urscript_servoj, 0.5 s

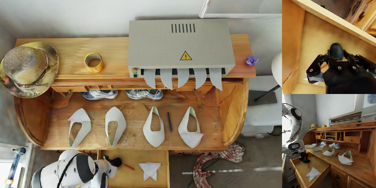R joints 30 46 -2 -156 17 205 71, 291 86 31, 7 -12 -99, 85 53 0, 60. Camera 335 -145 1435, 34 8 -94, 16 -99 -2
servoj([0.5282, 0.8029, -0.0356, -2.7290, 0.2994, 3.5731, 1.2321])
rq_move(83)

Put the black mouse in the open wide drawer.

servoj([0.5281, 0.7964, -0.0356, -2.7372, 0.2994, 3.5731, 1.2321])
rq_move(183)
